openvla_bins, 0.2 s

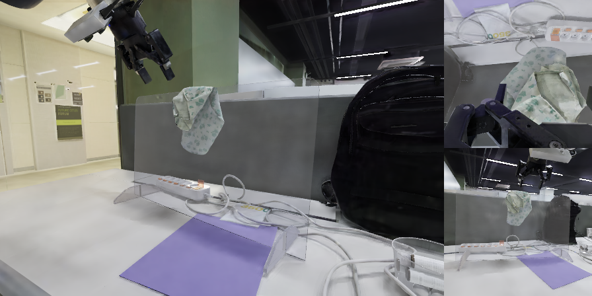R -153 -165 541, 37 73 57, -78 -9 61, 88. Camera 303, 1 -99 -12

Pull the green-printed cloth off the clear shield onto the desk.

131 126 135 128 128 128 255
